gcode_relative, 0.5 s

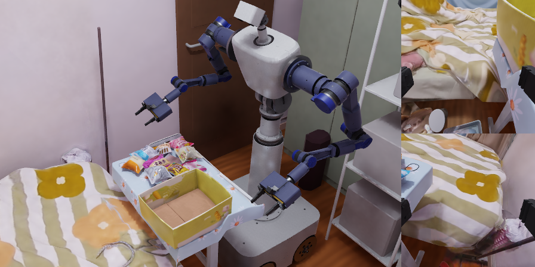R 444 -437 125, 93 -1 -37, 10 -96 28, 82. L 374 437 146, 93 2 -37, 0 -100 -4, 82. Camera 1245 1294 1315, -46 -68 -56, -83 56 0

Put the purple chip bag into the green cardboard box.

T1 G91 G1 X0.1 Y0.0 Z0.3
T2 G91 G1 X13.2 Y-56.8 Z49.4 A2.0 B2.7 C-6.1 S81.9
